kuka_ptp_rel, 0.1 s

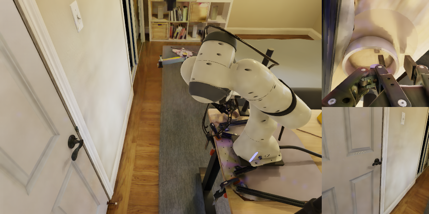R joints 22 50 -59 -164 96 153 23, 23 -298 25, -29 -15 -94, 46 -89 0, 35. Camera 434 540 859, 0 -72 -69, -100 0 0

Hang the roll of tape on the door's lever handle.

PTP_REL {A1 -0.12, A2 0.11, A3 0.16, A4 0.10, A5 0.15, A6 -0.01, A7 -0.07}
GRIP(34.5)
